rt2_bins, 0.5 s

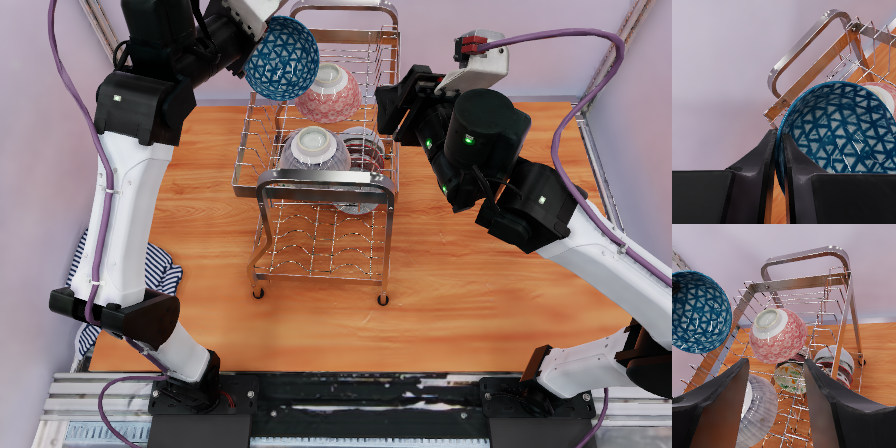R 296 -34 486, 96 28 -1, 26 -90 -35, 42. L 401 159 514, 84 -52 -17, -52 -67 -53, 6. Camera -189 30 962, 51 3 -86, 1 -100 -3

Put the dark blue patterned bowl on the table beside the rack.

0 128 127 128 130 127 126 130 123 88 120 113 148 123 255
